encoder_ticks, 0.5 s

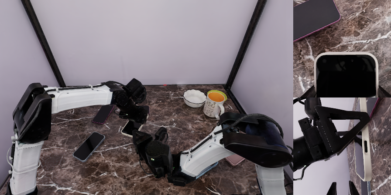R joints 80 117 52 56 47 92, 230 42 133, 87 49 -11, -6 -12 -99, 18. L joints -48 119 97 -43 -5 -22, 346 41 96, 33 -26 -91, -43 -90 10, 75. Camera -174 -5 666, 77 0 -64, -1 -100 -1
2960,3379,2640,2682,2582,3093,18,1502,3405,3149,1556,1995,1797,75

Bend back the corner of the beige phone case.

2950,3414,2650,2704,2574,3091,9,1502,3405,3152,1556,1995,1797,55
